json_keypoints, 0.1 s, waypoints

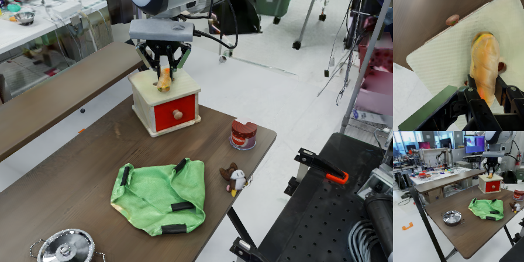R 761 -142 127, 1 0 -100, 81 58 0, 27. Camera 208 438 610, 47 -60 -64, -79 -61 0
{"arm": {"points": [760.5, -141.1, 247.0, 742.4, -155.2, 127.0, 780.4, -127.8, 127.1]}}

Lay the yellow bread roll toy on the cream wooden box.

{"arm": {"points": [758.6, -141.3, 248.9, 750.9, -147.1, 128.9, 767.2, -135.5, 128.9]}}
